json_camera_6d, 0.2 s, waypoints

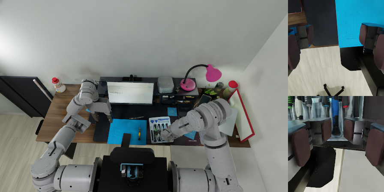R 198 352 1346, -2 42 91, 100 -3 3, 30. L -303 182 1239, -1 57 82, 99 13 -8, 98. Camera 1334, 1 -57 -82
{"right": {"position": [0.198, 0.352, 1.346], "rotation": [-0.038, -0.909, 0.415, 0.999, -0.028, 0.031], "gripper": 0.030}, "left": {"position": [-0.303, 0.182, 1.239], "rotation": [0.159, -0.811, 0.563, 0.987, 0.135, -0.085], "gripper": 0.098}}

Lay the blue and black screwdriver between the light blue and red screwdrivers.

{"right": {"position": [0.192, 0.342, 1.333], "rotation": [-0.038, -0.909, 0.414, 0.999, -0.025, 0.038], "gripper": 0.031}, "left": {"position": [-0.303, 0.182, 1.239], "rotation": [0.160, -0.811, 0.562, 0.987, 0.136, -0.085], "gripper": 0.093}}
